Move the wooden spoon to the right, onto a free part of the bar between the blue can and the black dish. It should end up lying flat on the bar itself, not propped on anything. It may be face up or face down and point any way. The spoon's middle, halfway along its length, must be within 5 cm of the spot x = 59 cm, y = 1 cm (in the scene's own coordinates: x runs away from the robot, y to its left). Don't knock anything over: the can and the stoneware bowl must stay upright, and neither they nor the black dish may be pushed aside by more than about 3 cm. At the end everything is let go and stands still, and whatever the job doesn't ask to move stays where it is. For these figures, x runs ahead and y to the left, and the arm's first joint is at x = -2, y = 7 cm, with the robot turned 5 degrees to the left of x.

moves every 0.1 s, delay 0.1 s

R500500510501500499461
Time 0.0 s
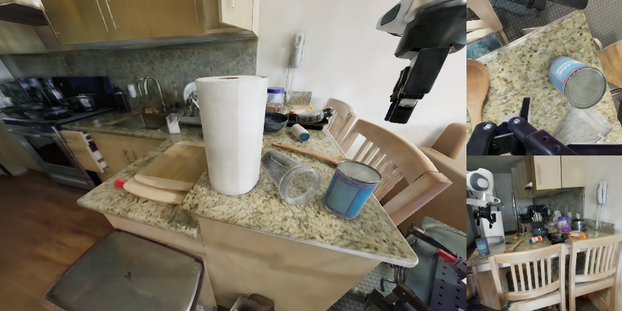C532 R575530317489598481434478428089e668457246

R501500521502500499461
R501499536504500498464
R501498550506500497474
R500497554506500497484
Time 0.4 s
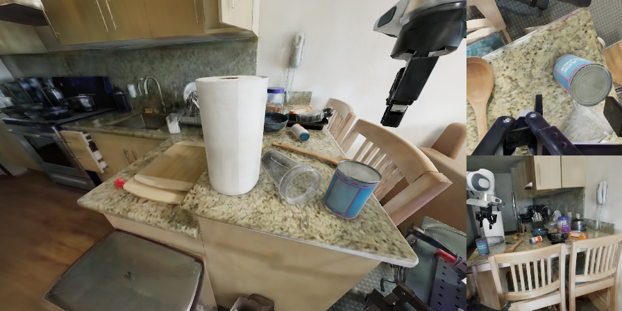C532 R576530322490598483433481428057e666456248

R499496557506499497493
R499496558506499496500
R499496559506499496500
R499496546505498497500
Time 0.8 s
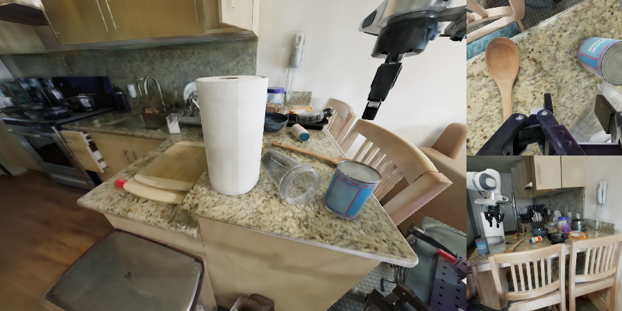C532 R577530336493599488432487428049e661455254

R499496547505498497500
R499496549506498497500
R500495553506499497500
R500496544505499498500
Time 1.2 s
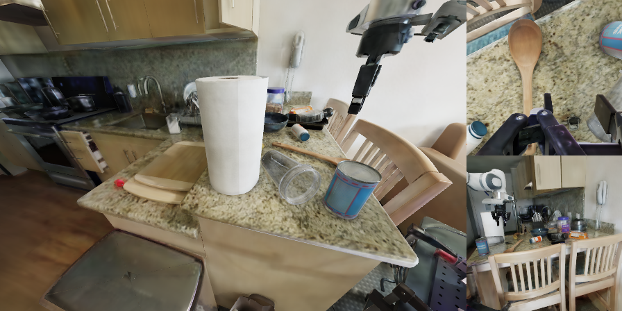C532 R577530348496600493432492427049e656455260

R500496542504499498500
R500496538504498498500
R500496536504498498500
R500496532504498498500
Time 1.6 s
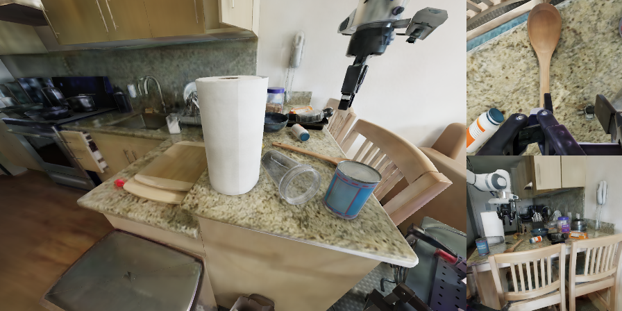C532 R577530357498600495432495427049e652455265

R500496529504498498500
R500496525503498498500
R500496522503499498500
R501496521503499499500
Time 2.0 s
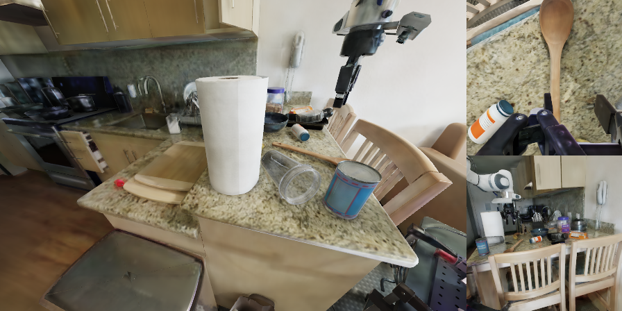C532 R577530362499600497432497427049e650455268

R501496520503499499500
R502496520503499499500
R502497518503498499500
R501497515502498499500
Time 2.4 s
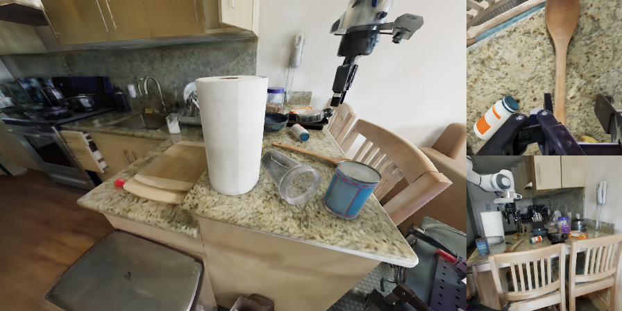C532 R577530365500600498431498427049e649455269

R501497513
R501497511
R501496510
R502496509
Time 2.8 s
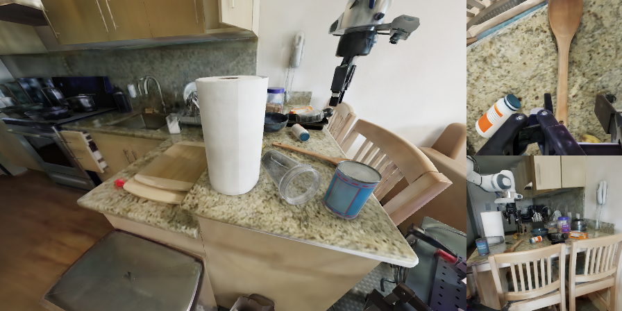C532 R577530366500600499432499427049e648455270

R502497508
R501498505
R501500503
R500500500
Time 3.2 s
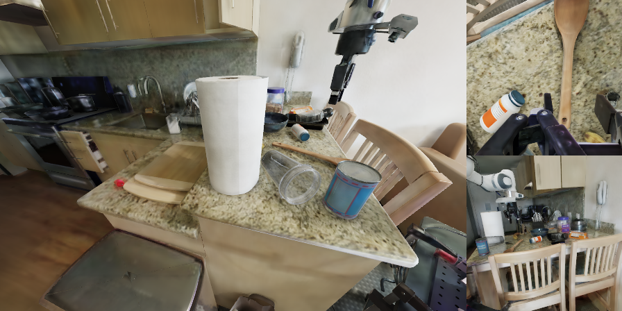C532 R577529368500600500433500426049e648455271

hold
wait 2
R494508502500500500494
R489517505500500500494
R481529509
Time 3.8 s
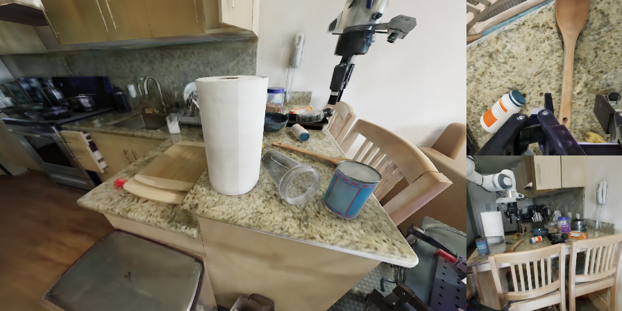C532 R577530369500600500433500426043e646456272

R474537512
R470541512
R468543512500500500500
R468542512
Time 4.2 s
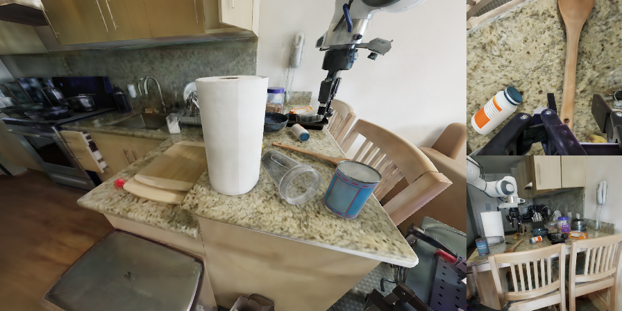C532 R571541372501600500434501425043e642457277

R467540512500500501500
R473529509
R474530509
R473531510
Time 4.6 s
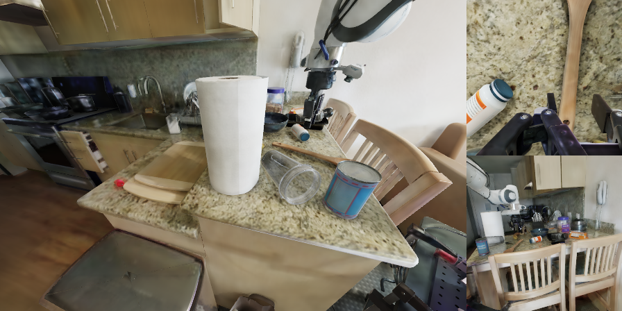C532 R564552376502600500436501423043e636460284

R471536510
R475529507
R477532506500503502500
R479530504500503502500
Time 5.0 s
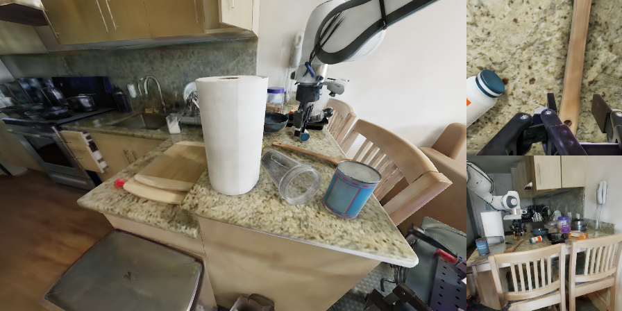C532 R559562379502600500437501423043e631463289

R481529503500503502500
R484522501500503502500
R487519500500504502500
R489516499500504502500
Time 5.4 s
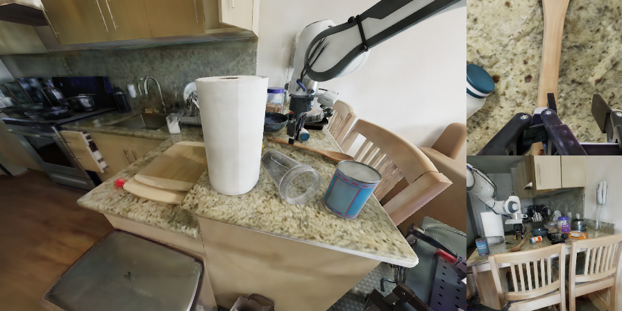C532 R557569381502600500437501422043e628466292

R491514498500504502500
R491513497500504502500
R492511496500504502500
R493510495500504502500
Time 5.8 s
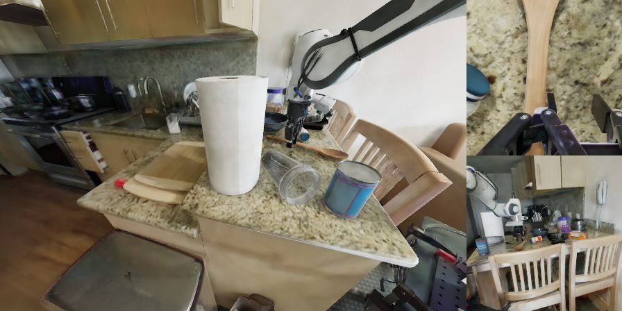C532 R556574381502600500437502422043e626467294

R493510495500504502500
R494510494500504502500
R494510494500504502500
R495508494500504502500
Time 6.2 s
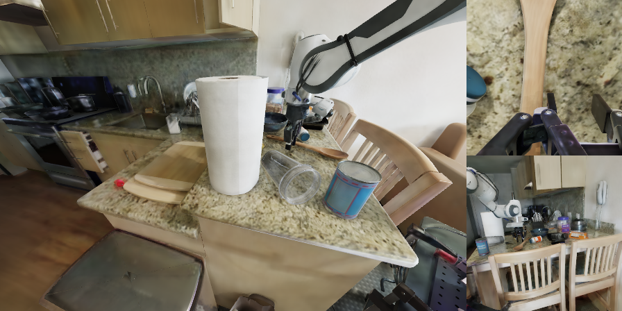C532 R555576382502600500437502423043e626468294

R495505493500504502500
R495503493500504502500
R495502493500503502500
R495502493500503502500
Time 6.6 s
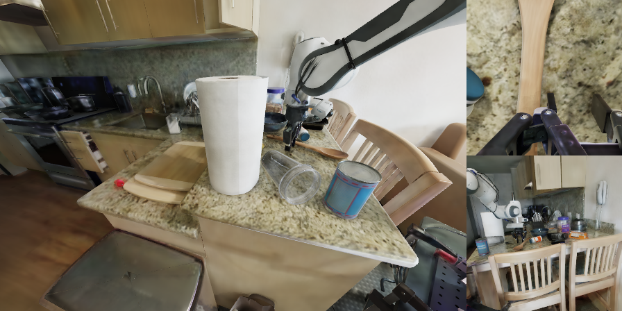C532 R555577382502600500437502423043e625468295

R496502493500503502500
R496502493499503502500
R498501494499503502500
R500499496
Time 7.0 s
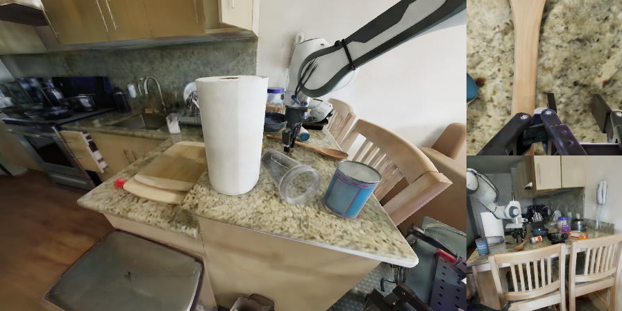C532 R554578381501600500435501424043e625468295

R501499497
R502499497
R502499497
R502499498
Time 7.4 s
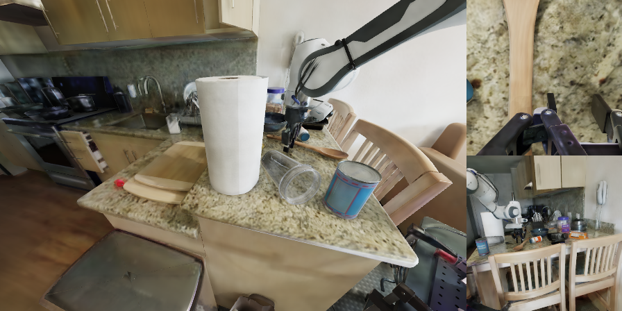C532 R554578381500600500434500425043e625468294

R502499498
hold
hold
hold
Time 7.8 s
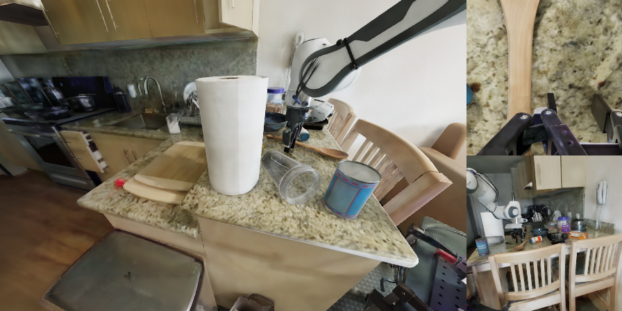C532 R554578380500600500434500425043e626467294

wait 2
R500489503
R500478504
R499469519
R500464533500501499500
R500473546499502499500
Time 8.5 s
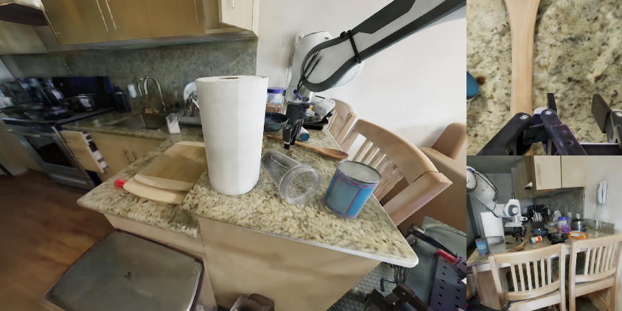C532 R554573381499600501434500425043e626467293

R500486551
R498500548498501498500
R496515540498500498500
R494523532498499498500
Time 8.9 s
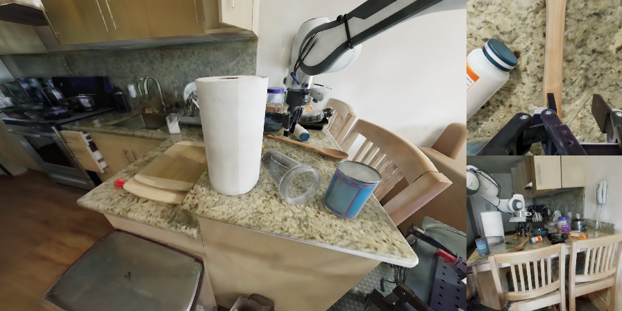C532 R555566394499600502431501428043e625470298

R494521523498498498500
R495519517498498498500
R496516514
R497514512
